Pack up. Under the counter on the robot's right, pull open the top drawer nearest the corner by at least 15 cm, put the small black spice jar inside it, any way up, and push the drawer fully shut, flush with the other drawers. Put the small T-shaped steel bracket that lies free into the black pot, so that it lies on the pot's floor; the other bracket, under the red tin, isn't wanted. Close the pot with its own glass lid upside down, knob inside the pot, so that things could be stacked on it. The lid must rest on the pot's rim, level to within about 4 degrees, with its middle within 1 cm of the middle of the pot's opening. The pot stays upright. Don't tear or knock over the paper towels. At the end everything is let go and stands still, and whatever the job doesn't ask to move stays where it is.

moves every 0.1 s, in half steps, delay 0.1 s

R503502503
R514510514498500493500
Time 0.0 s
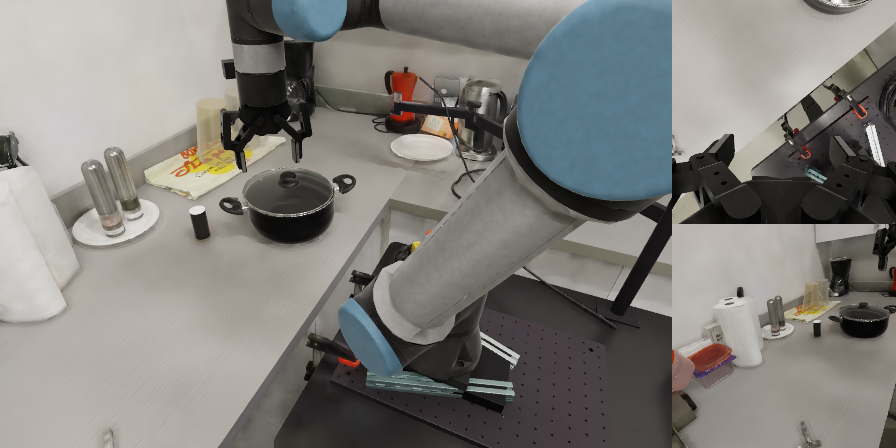C536 R470580407500600497592501538085

R532522529498498482500
R555536548496496471500
R580548566492494459500
R606558582488492446500
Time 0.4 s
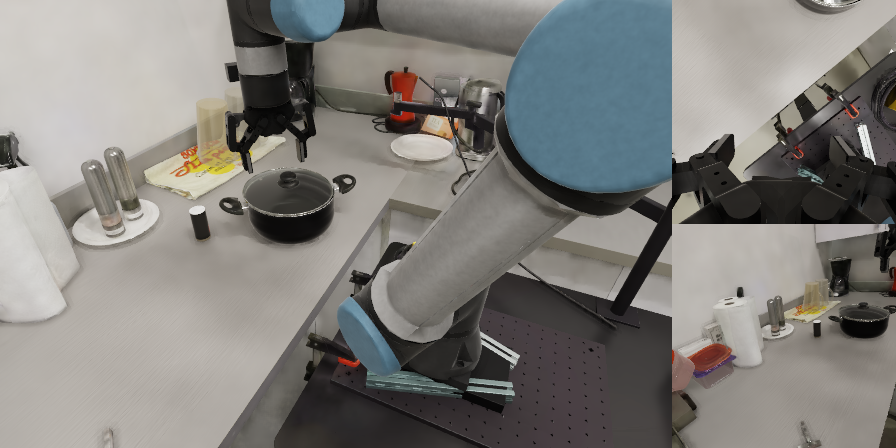C536 R473582410506600497592496539085

R631564595483488436500
R655566604476484427500
R679562611468478420500
R697554613457472416500
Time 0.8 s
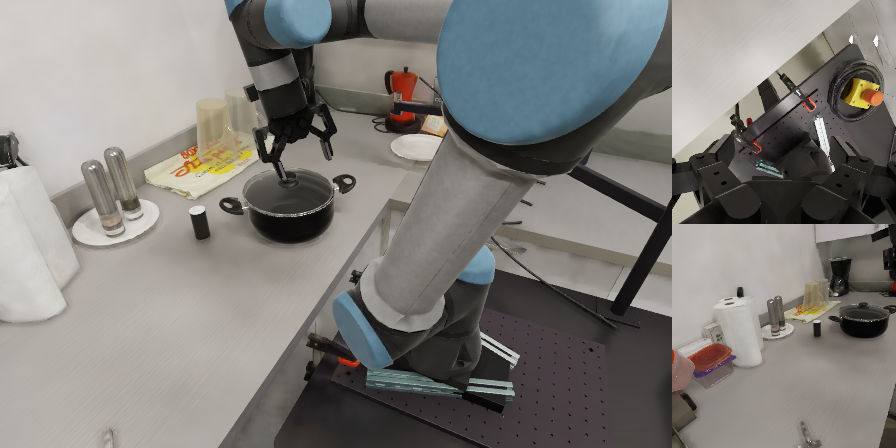C536 R487589421531595492587476544085

R711546615447468414500
R720536615435462412500
R725526618423458414500
R726520620411456418500
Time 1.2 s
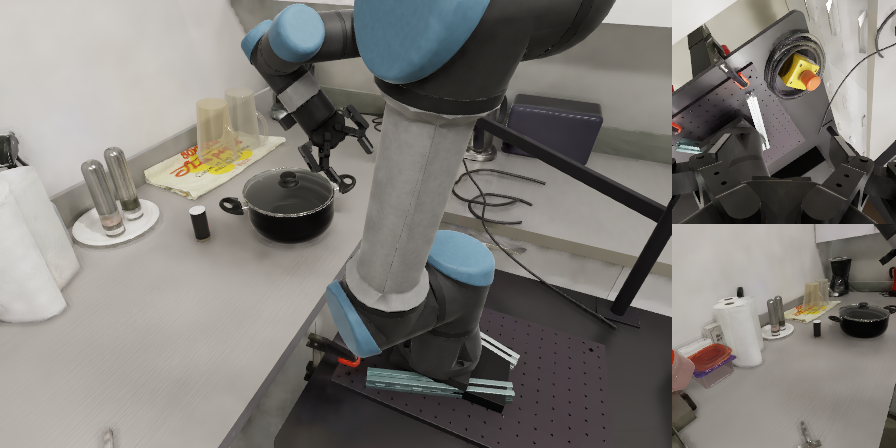C536 R512595435563575482568458560085

R724518626400452425500
R718522630391450432500
R710530635381450441500
R702544639376450450500
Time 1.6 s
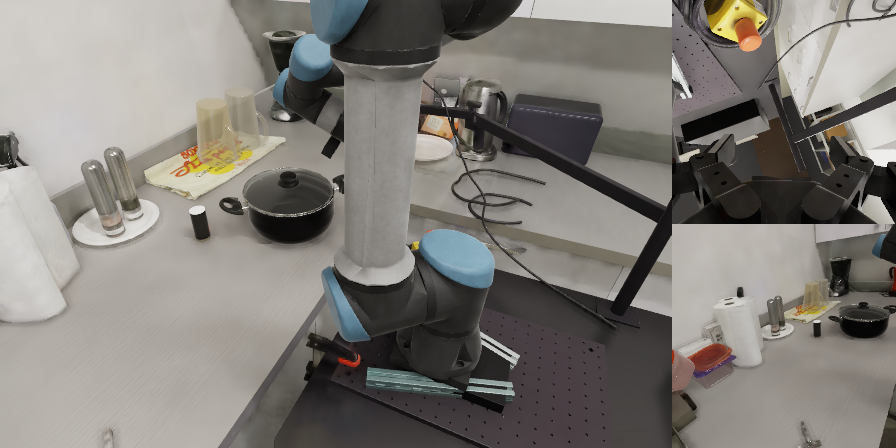C536 R539597450588540474540468586085

R693562640372450459500
R684584636373452470500
R674606630374454479500
R662626620376456488500
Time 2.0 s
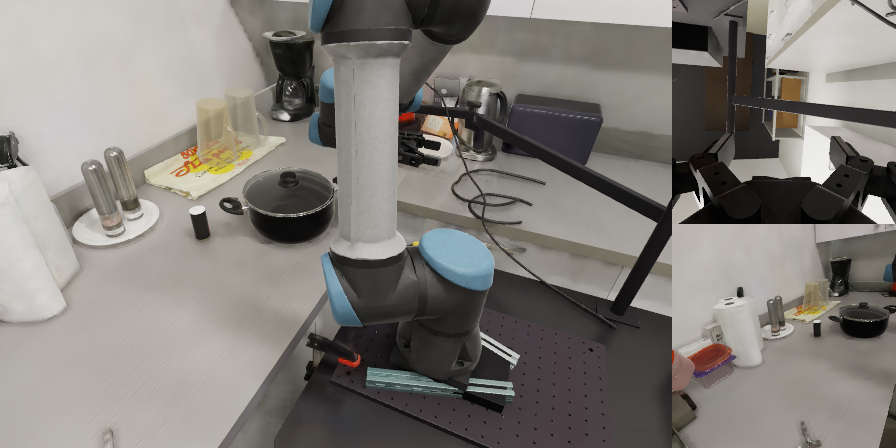C536 R563603466598510480519511598085

R650642607380458496500
R637654591388460503500
R622660575397464507500
R604658558409468511500
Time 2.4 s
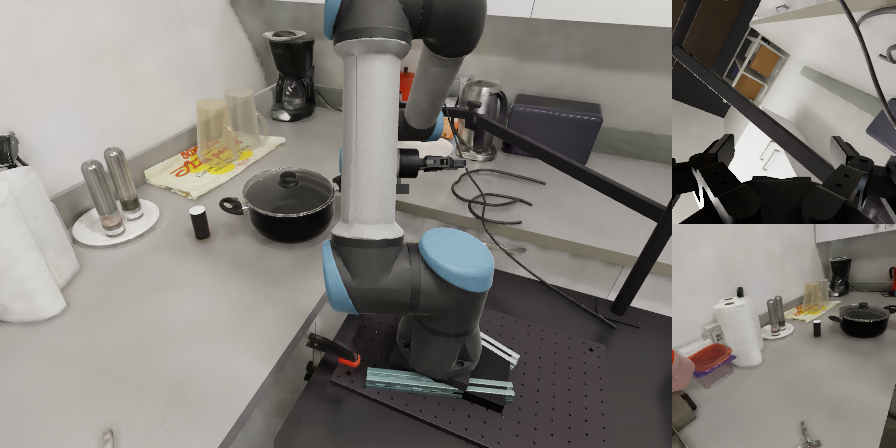C536 R581618480600500496503556583085

R587650541419472512500
R571634528431476513500
R554612516446480512500
R537586509460486509500
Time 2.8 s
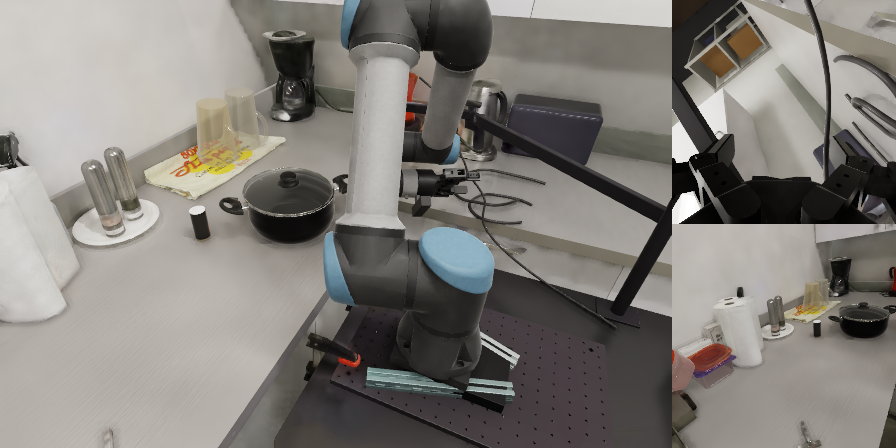C536 R593635487600505508491580559085

R525558503475492505500
R513538499483496505500
R508522496490498503500
R504514495493498502500
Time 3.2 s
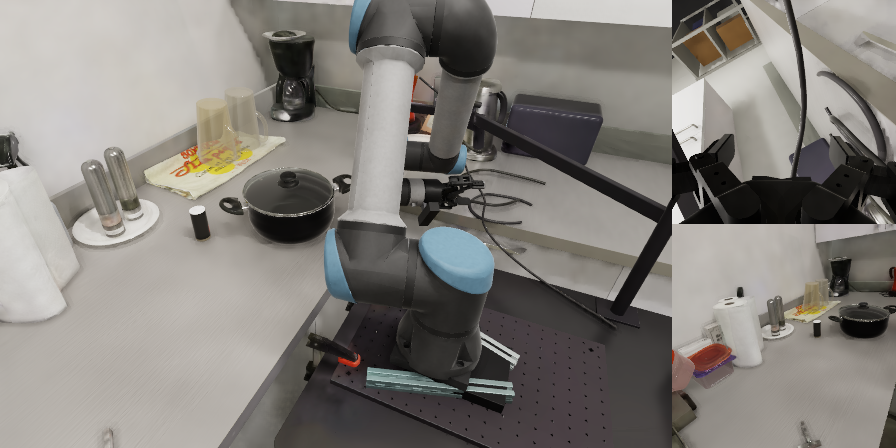C536 R596642488599509511487587548085

R501510496
R501508496
R500508496
R500506496
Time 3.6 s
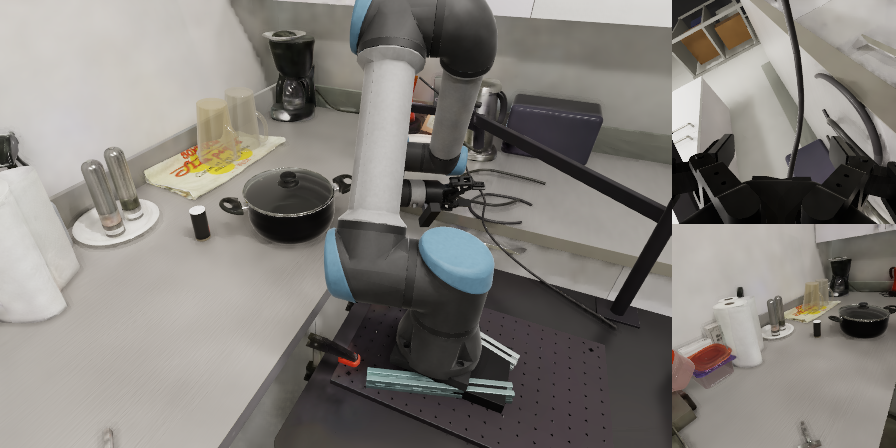C536 R596643488599510512486587546085

R499504497
hold
hold
hold
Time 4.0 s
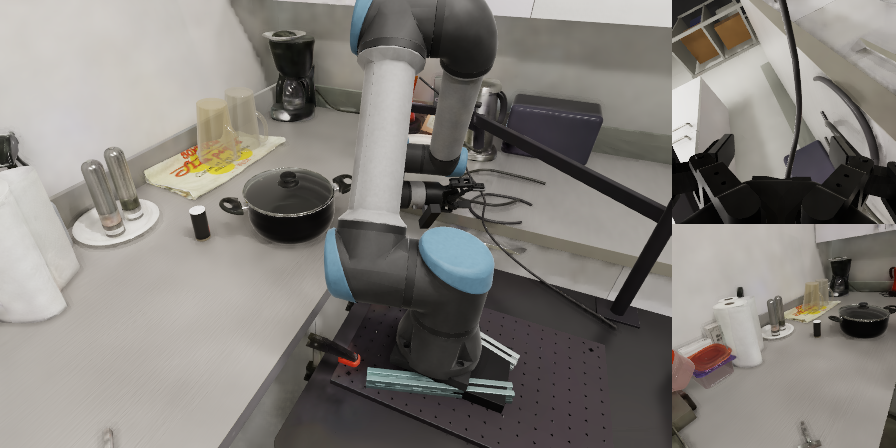C536 R596644487599510512486588546085

hold
R504510500494500500494
R508520496485502501494
R508524495480502501494
R511532493476500502485
R514536492471500502490
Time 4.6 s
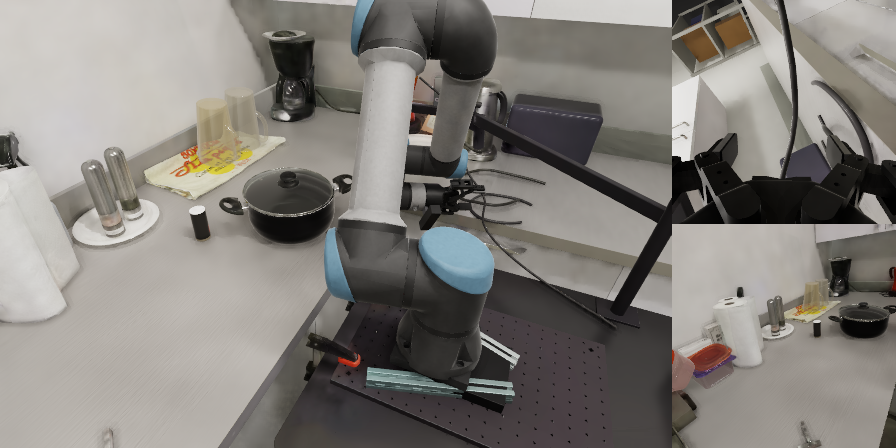C536 R597646487599511511486590541079

R514540490470500502491
R514540490470500502491
R514540490469500503490
R514542490467500503491
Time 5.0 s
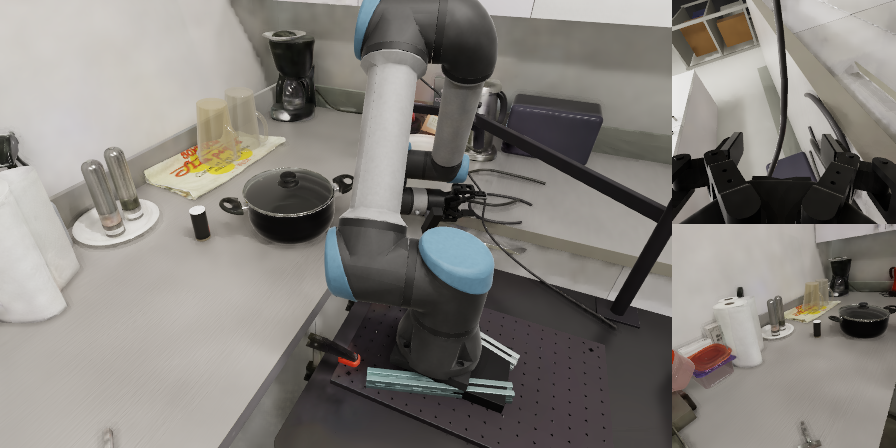C536 R598651485599513509485594530070

R516544491467500503491
R515542493467500503490
R515542493467500503490
R515542493467500503491
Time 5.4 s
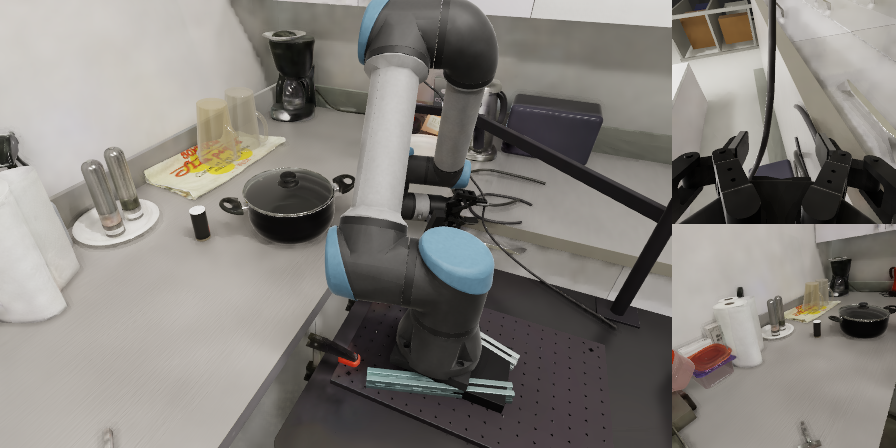C536 R600656484599515508484597517061

R516544491465500502491
R514540490468500501491
R514542490468500501490
R514542490467500503491
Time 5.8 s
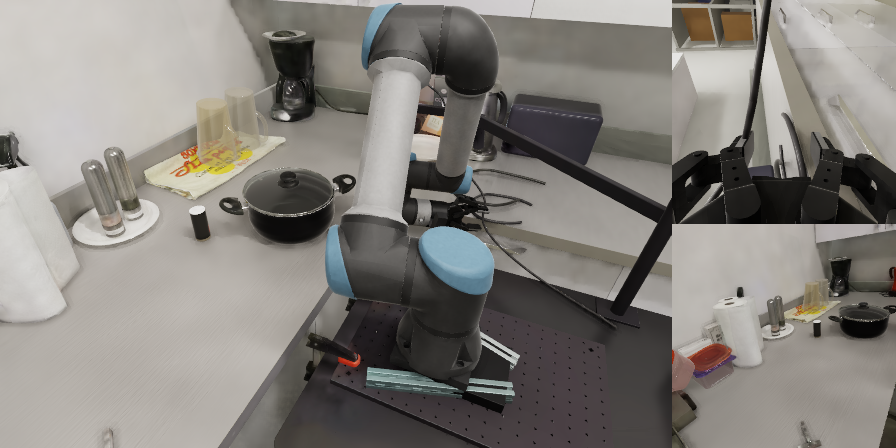C536 R602661483598517505483599504052

R516544491467500503491
R516540491469500503491
R516542491467500503490
R516542491467500503491
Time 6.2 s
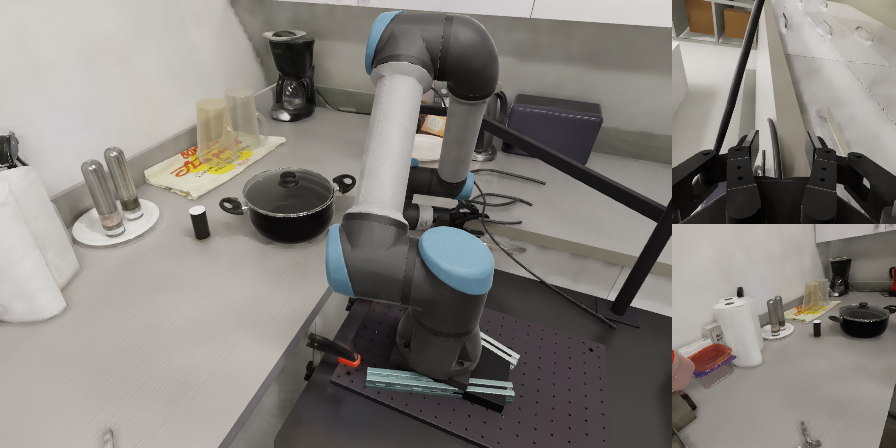C536 R603666482598518503482598490043

R516544491465500502491
R514540492468500501490
R514542490470500502490
R514542490472502500491
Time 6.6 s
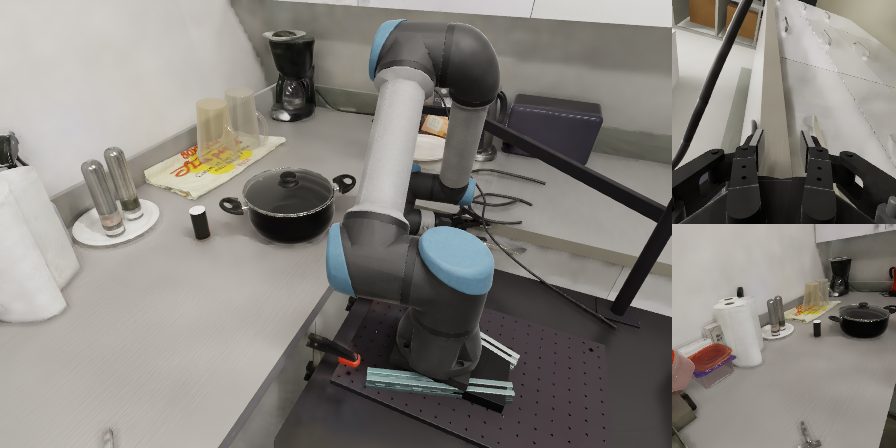C536 R605671480598519501481595477034

R514544490474502501491
R514540490477502500491
R514542492489502496500
R513542494501500492500
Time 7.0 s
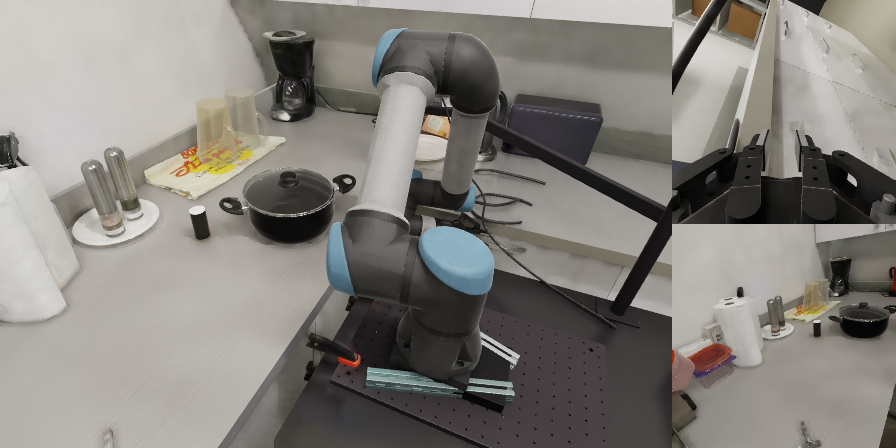C536 R607676479598519498481592467024

R512542496510500489500
R510534497512500490500
R508532496519500490500
R508530496521500489500
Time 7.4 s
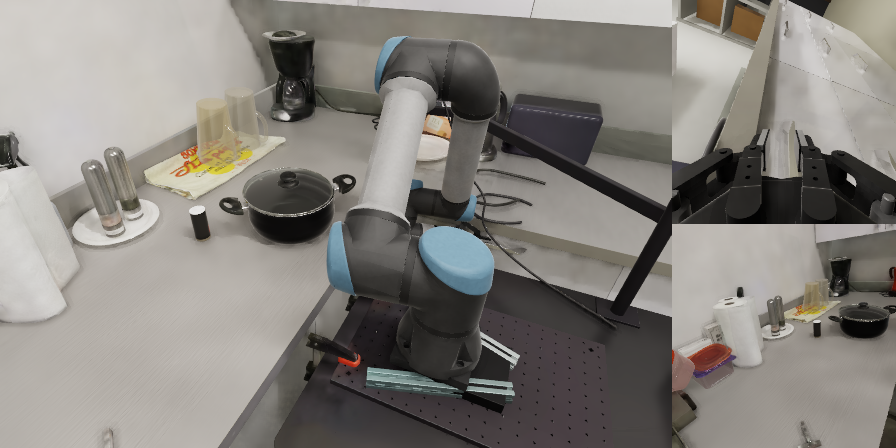C536 R608681479599516498485594469024

R508530496524500487500
R506530496526500488500
R505524498521500491500
R506522500519500490500
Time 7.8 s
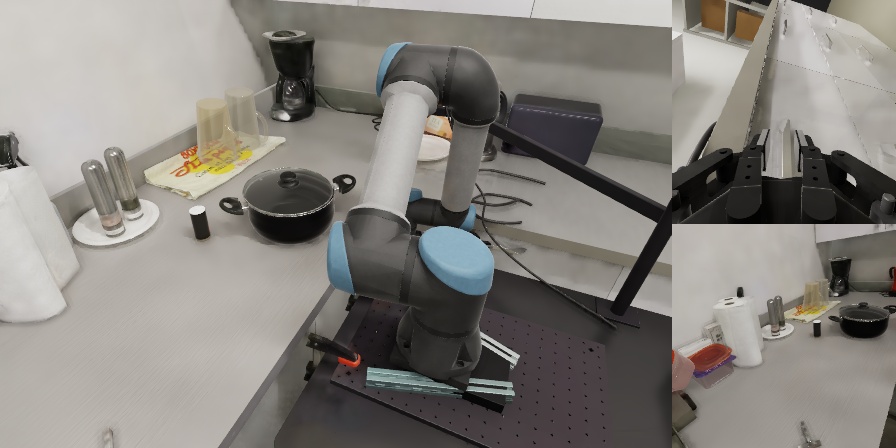C536 R609685479599511500489597478024

R507518505518498492500
R510518508518498492500
R509516510518498492500
R509514510515496493500
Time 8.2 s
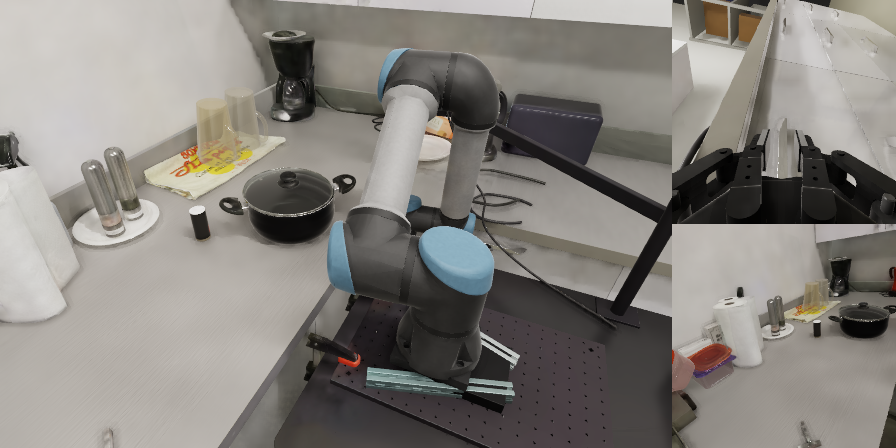C536 R609687479600507501493599486024

R508512507513498494500
R507508509510496495500
R507504509508496496500
R507502509505496498500
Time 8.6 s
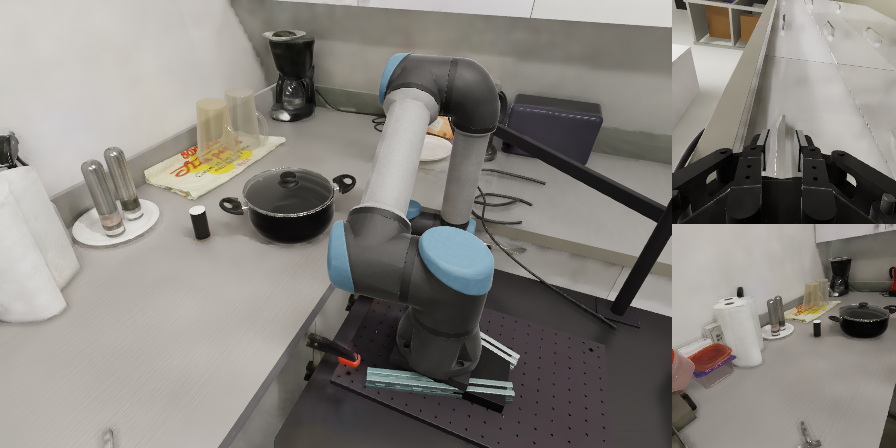C536 R610689480600505503496600491024

R507502511
R507500511503496499500
R505500508
R505500508503498499500
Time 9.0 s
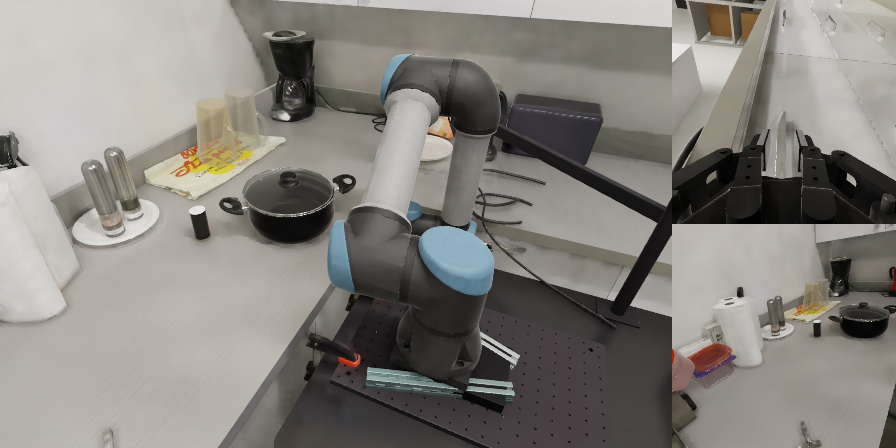C536 R611689481600504504497600493024

R505500508503498499500
R505500508503498499500
R505500508503498499500
R505500508503496499500
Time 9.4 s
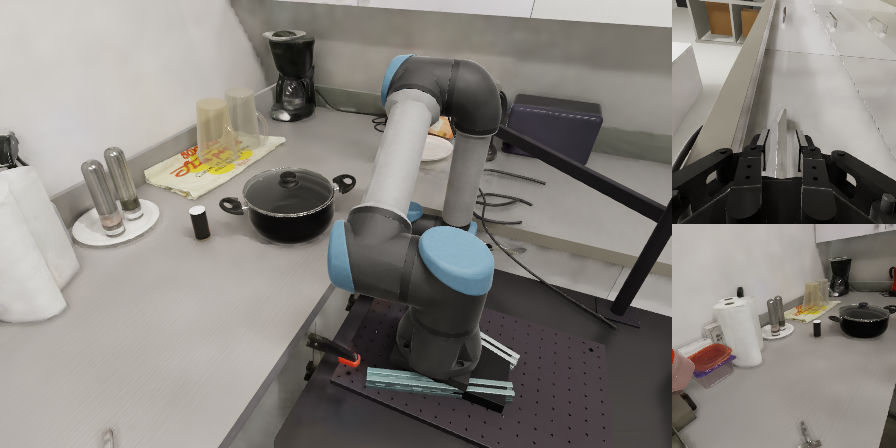C536 R611689482600503505497600494024

R505500510
R505500510503496499500
R505500508
R505500508503498499500
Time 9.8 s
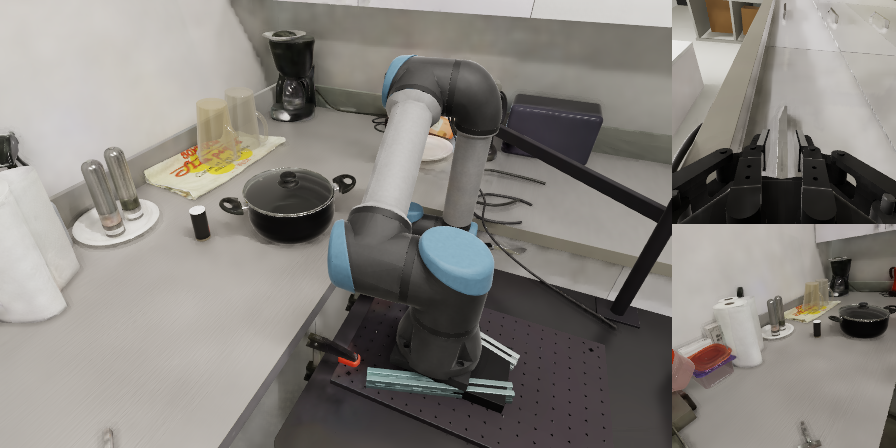C536 R612689483600503506498600495024

R506500507
R504500506
R503500503
R503500503
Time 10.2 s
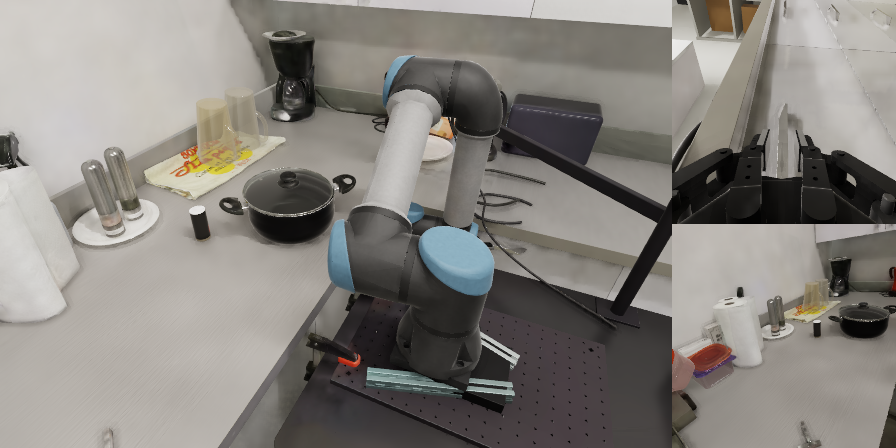C536 R612689484600502507498600496024

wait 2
R506502513503496499500
R511502521503494499500
R515502529504490500500
R519502535504488500500
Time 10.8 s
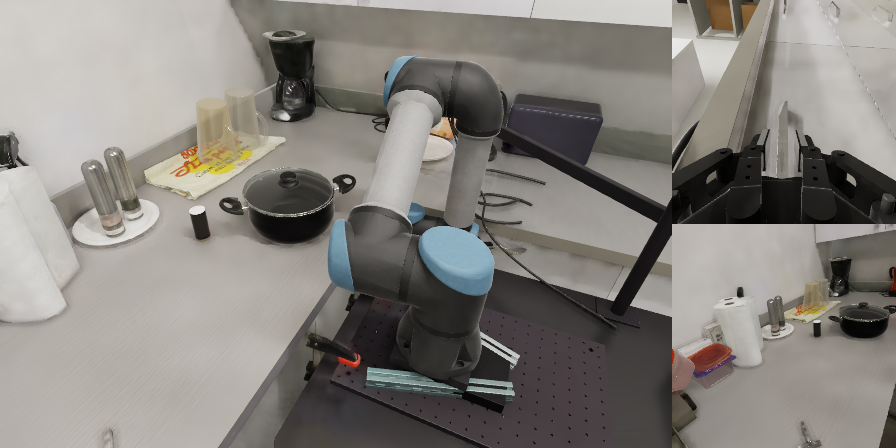C536 R613689485600502508498600497024

R516502527503490499500
R510500519503494499500
R507500511503496499476
R502500505501498498476
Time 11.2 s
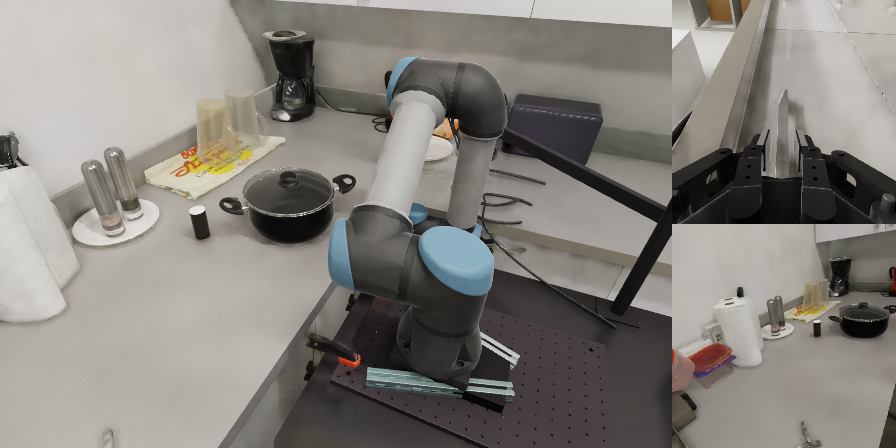C536 R615689488599501512499600498024

R501500503500500500476
hold
R500500500500500500489
R500500500500500500488
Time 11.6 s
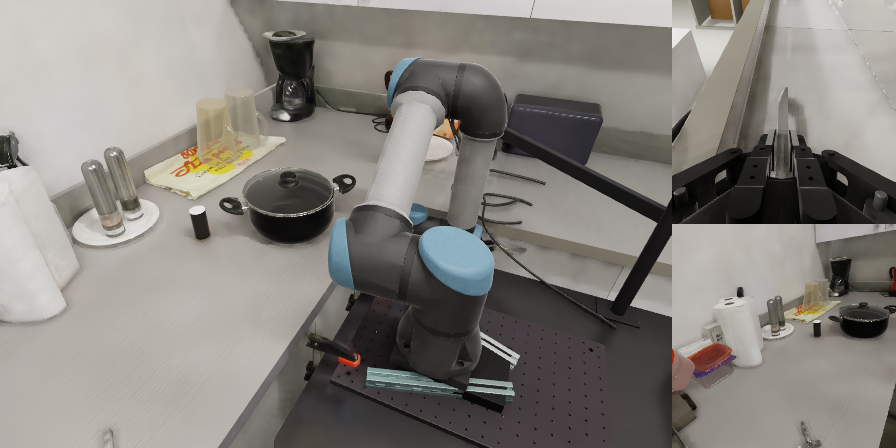C536 R615689489599501513499600498012

R500500500500500500488
hold
R498500495492500505490
R495500490482498508490
R491500484468498516490
R487498476458498521490
R487498472450496524490
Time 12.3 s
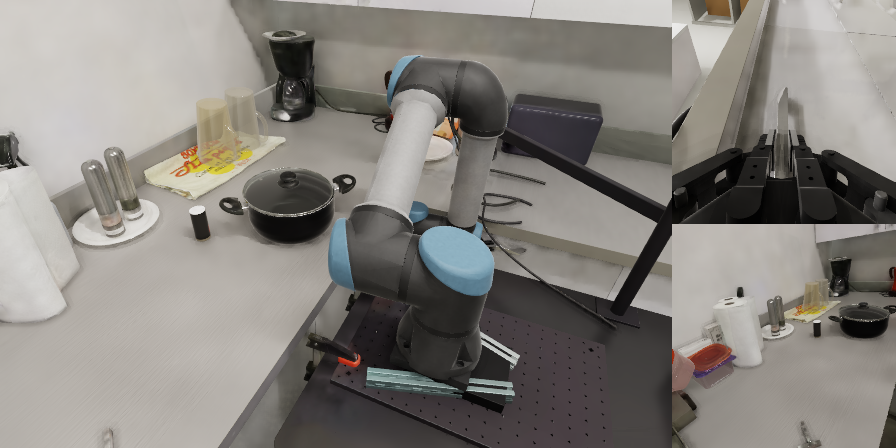C536 R615689488599504513497600493012

R484498468447496527490
R484498468445496529490
R484498468442496530490
R484500468442496530490
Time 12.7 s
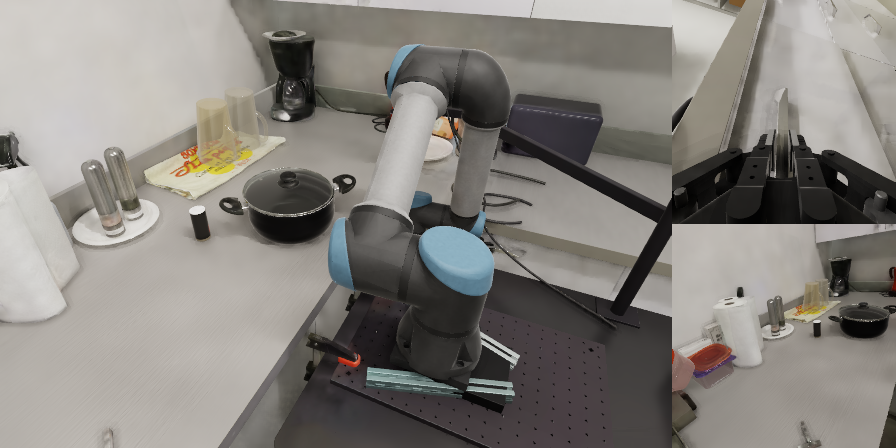C536 R614689485598517513487595472012

R484500468443494532490
R485500467445492533490
R483500466444492535490
R482500461450488537490
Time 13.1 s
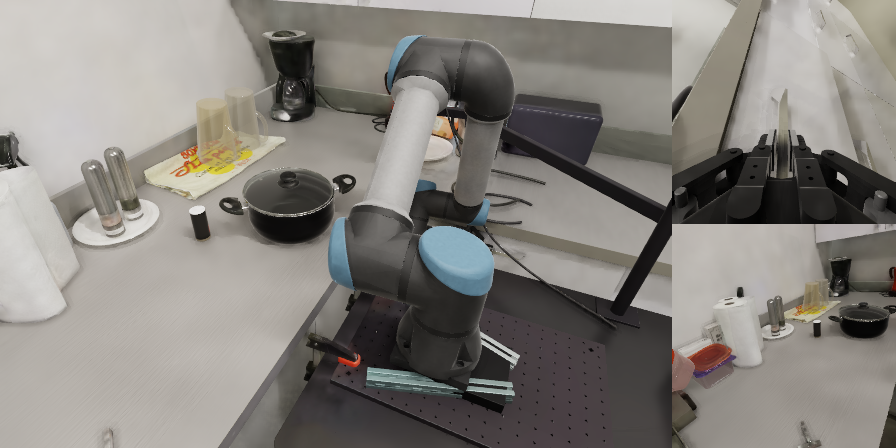C536 R612689482594532509476584451011

R479502458453484540490
R483502464467486532490
R482504461471486532490
R481504459476486530490
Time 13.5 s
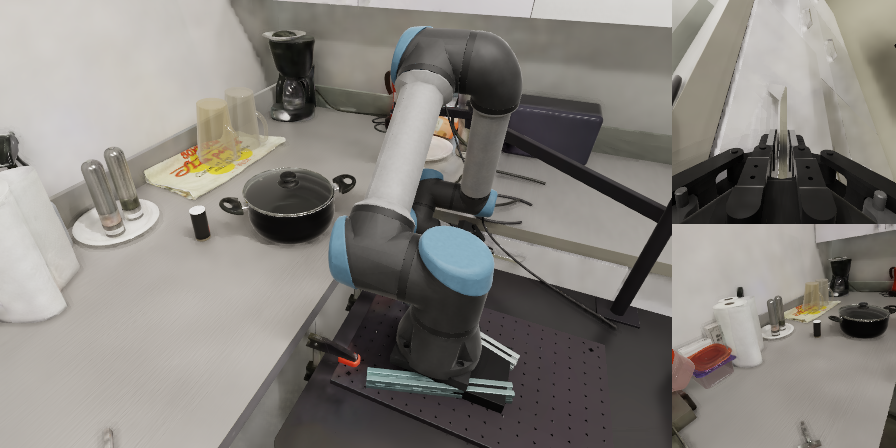C536 R610688478588546506468569435010

R480504456478486530490
R479504454479488528490
R500500500500500500490
R500500500
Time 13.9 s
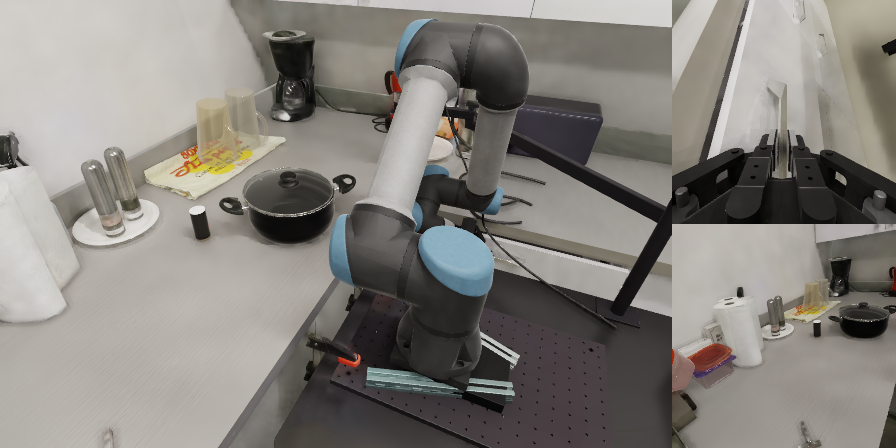C536 R609688475584554506466561429010

R502498507504502495491
R507498515
R506498513
R505498510
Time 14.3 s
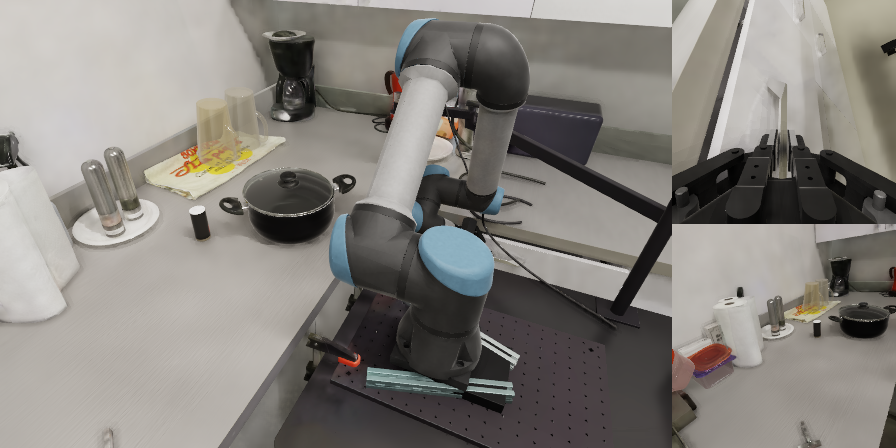C536 R609688476584554506466562429009

R502498507
hold
hold
hold
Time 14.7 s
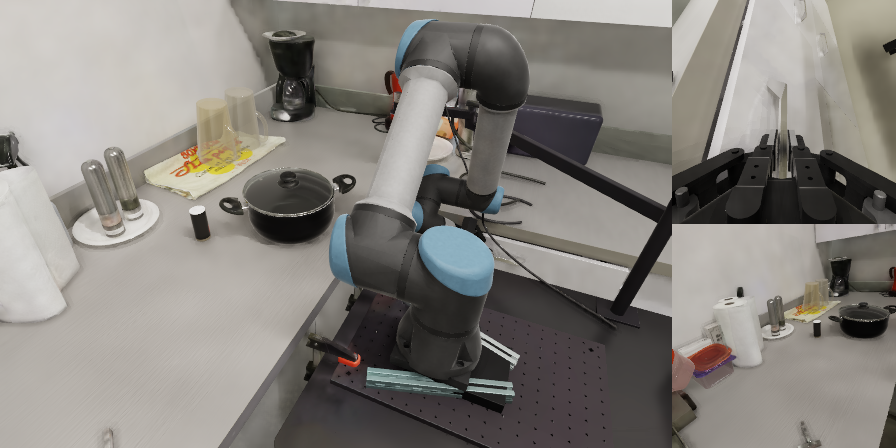C536 R610688477584553506466562429009

hold
R496500492499500502514
R493500485497500503507
R489500477493498508507
R485500471491496514507
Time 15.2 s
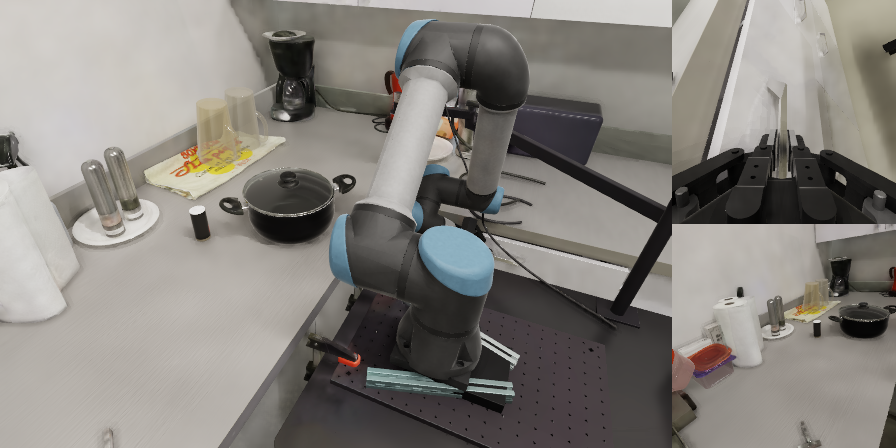C536 R609688476584553506466562429013

R484498468487494517500
R500500500500500500500
R500500500500500500500
R502498505
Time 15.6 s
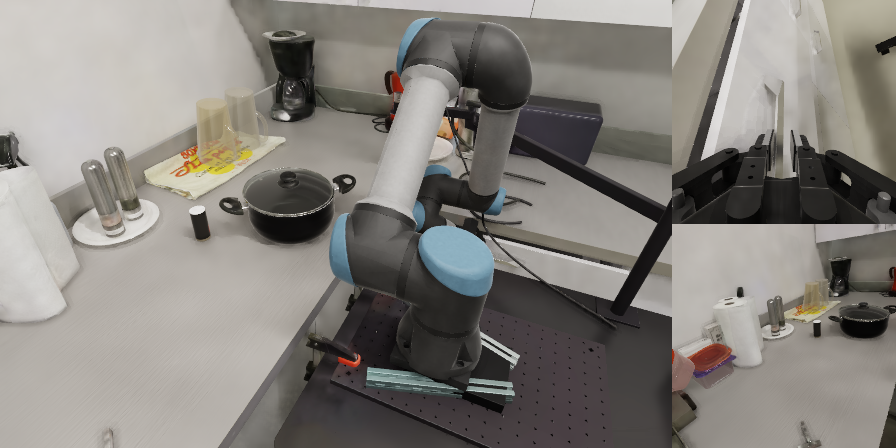C536 R608689474582557506465558427017

R502498505
hold
hold
hold
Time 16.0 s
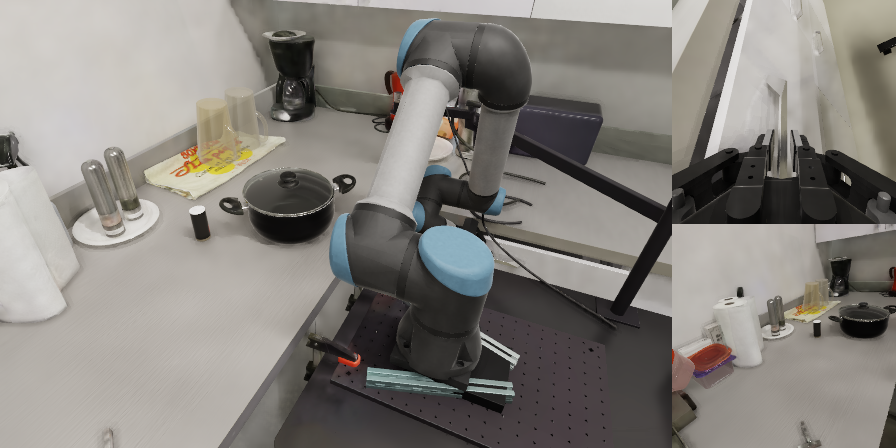C536 R609689475583556506465559428016

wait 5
R498496495
R495490490
R494488487499498504500
R492486486
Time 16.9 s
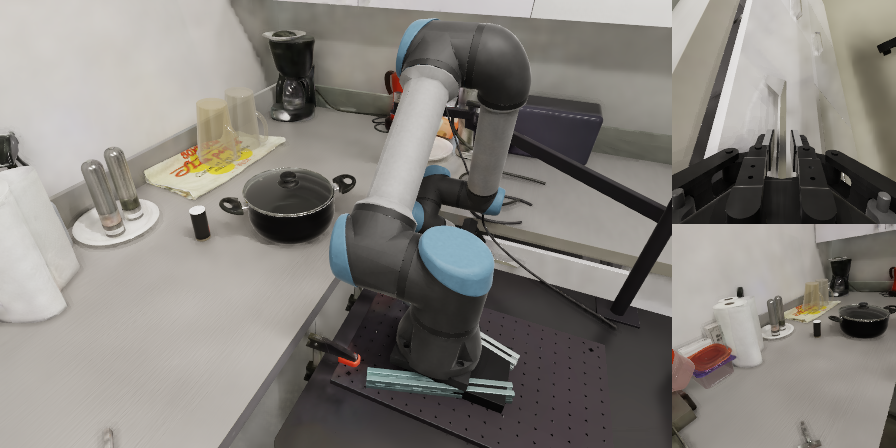C536 R608689474583556506465559427016

R494486487498498506500
R496488488497498508500
R498488489495496507500
R498490489495496509500
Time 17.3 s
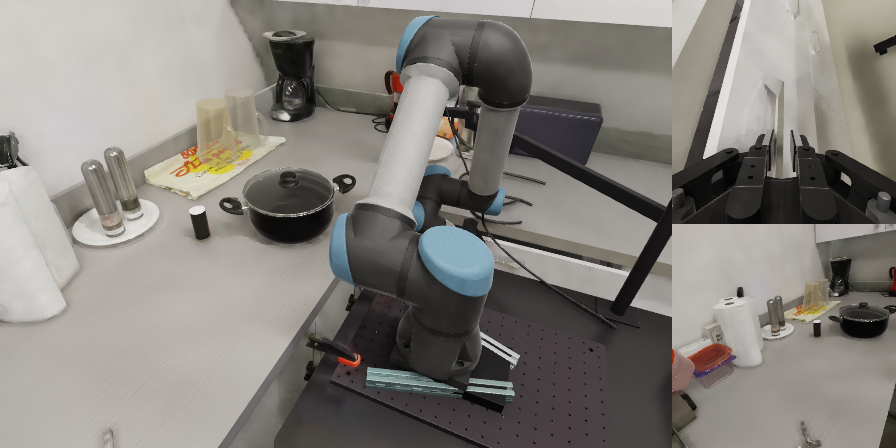C536 R607689472582558506464557426016

R497490486495496509500
R495490483494496511500
R494490481494496511500
R493490478493494512500
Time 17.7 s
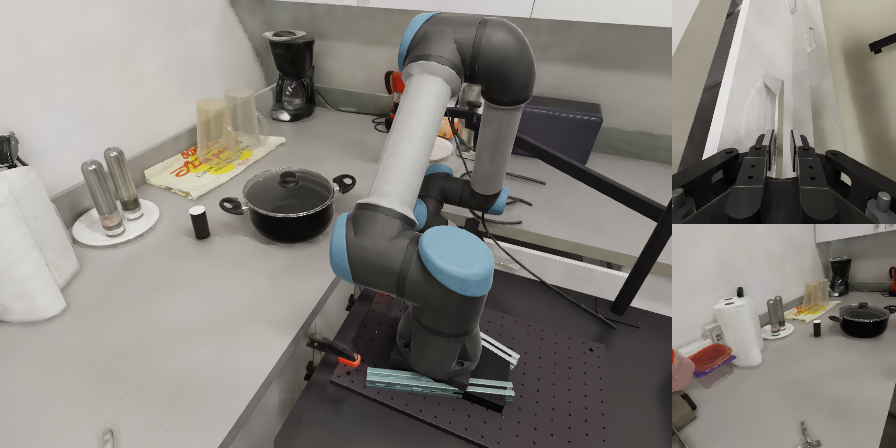C536 R606689471579561505464554424016

R492490476494494515500
R492490476494494515500
R493490474496494518500
R493492474496494518500
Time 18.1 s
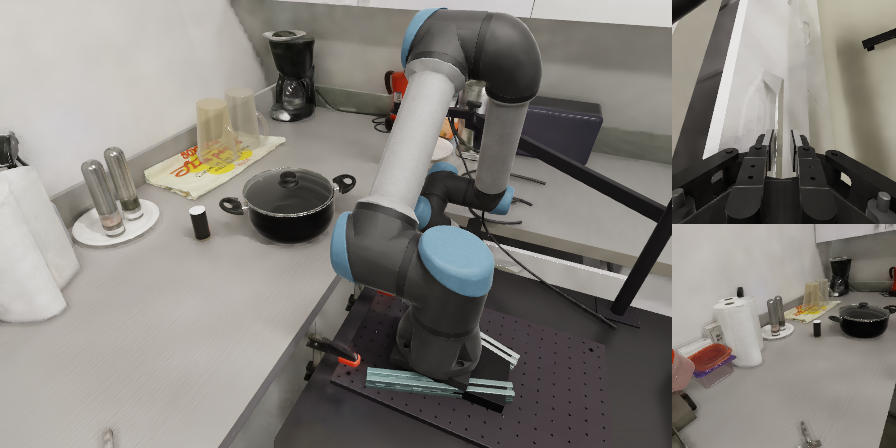C536 R605688468575566505463550422016

R493480478499496515500
R492468482503500510500
R493460489504502506500
R492452497511510504500
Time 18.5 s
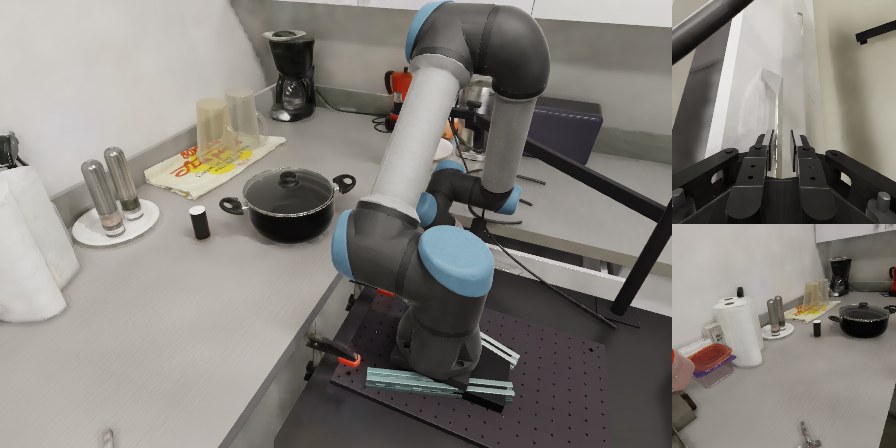C536 R604687465571570506461546420016

R490450505516518502500
R489448513523524500500
R491458514519520501500
R492456516522522499493
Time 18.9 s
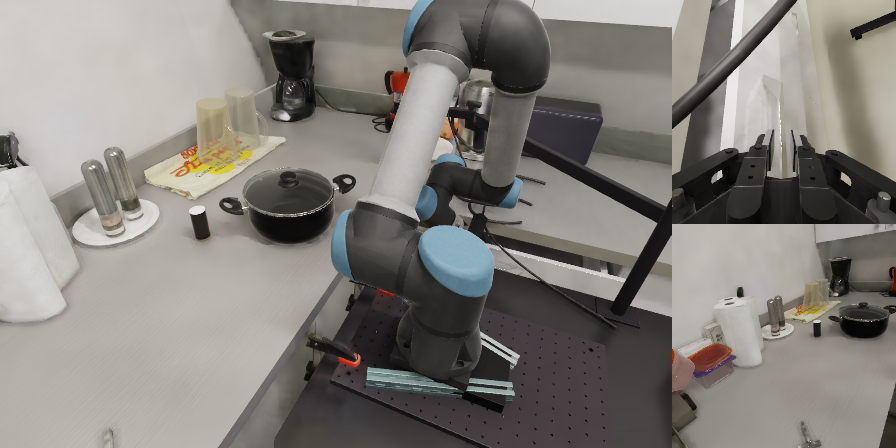C536 R602683464570571505455549425016

R491456518523524500493
R489452519526526499493
R491458518522522499490
R490456520524524498500
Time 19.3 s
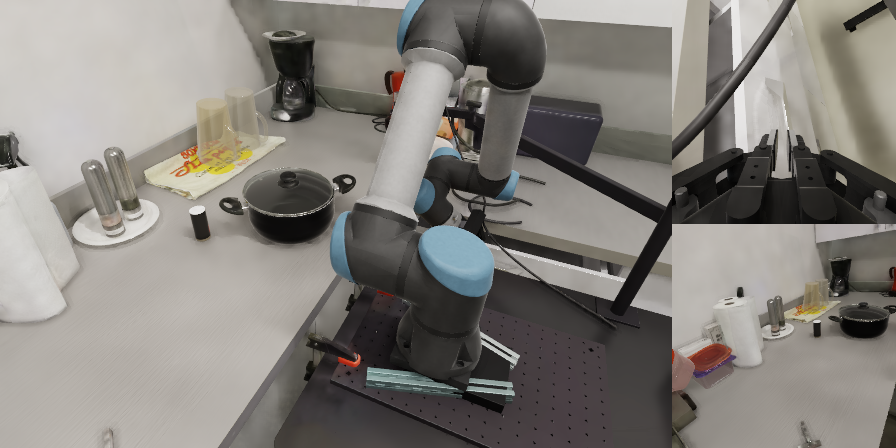C536 R601679466570571504448555434010

R490454520524526498500
R488450521526528499500
R490456520522522499500
R490454520523524500500
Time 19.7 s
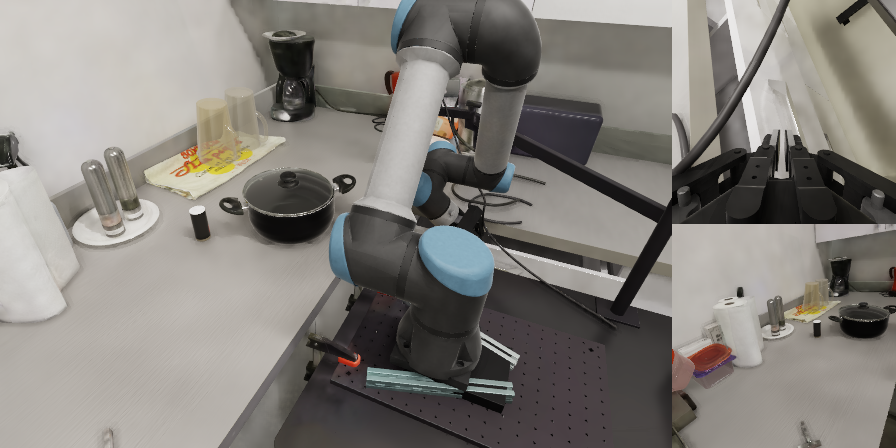C536 R599675467571571503442560445007

R489454519524524498500
R492460516520520499500
R495468513515514499500
R498476510509508499500
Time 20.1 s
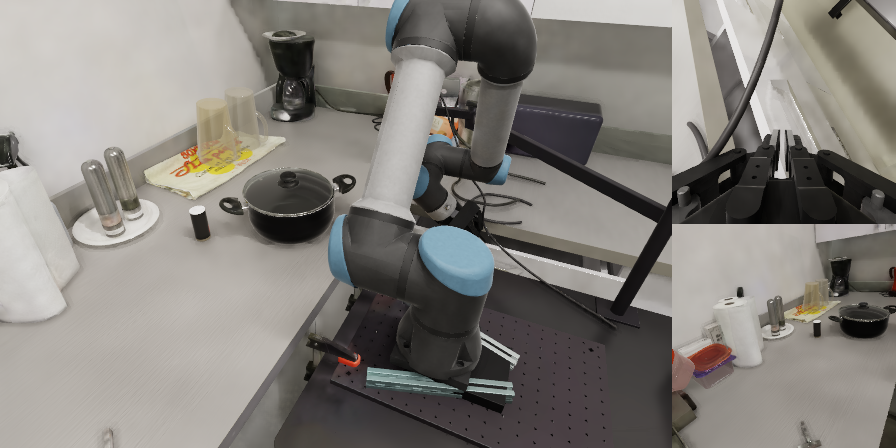C536 R597671469571571502437564456007

R501482509507504498500
R502486507
R502486507
R502488507
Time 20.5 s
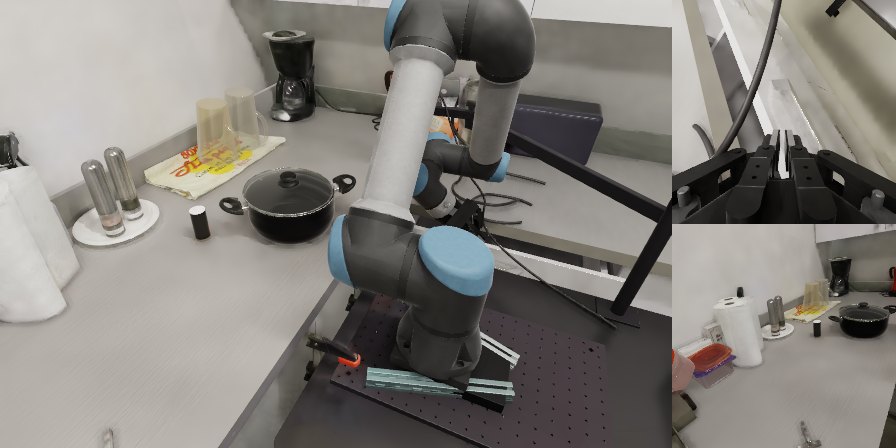C536 R597670469571571502436565459007

R502492505
R501496503
hold
hold
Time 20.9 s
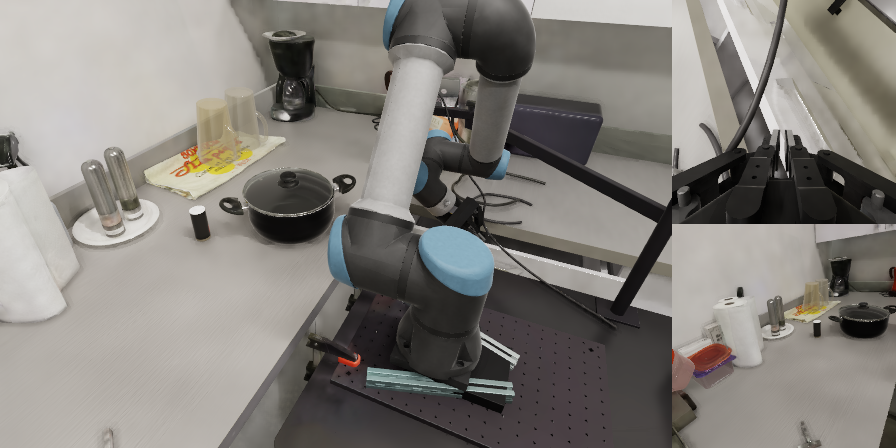C536 R597668470571570503437566460007

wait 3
R495504507506508500500
R491504514513518500500
R485504524523528502500
R480508531529536502500
R481510529526532503500
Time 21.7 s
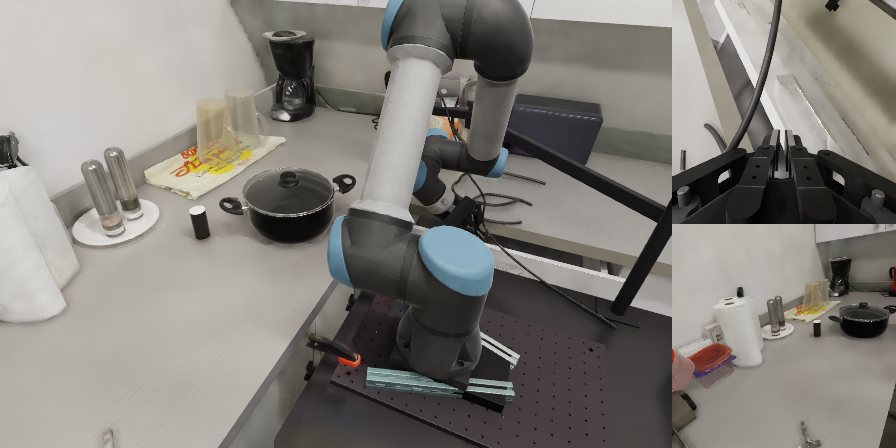C536 R597668472572570503435569468007

R480510531529536502500
R479512533529538502500
R481512529525534503500
R478512530527536502495
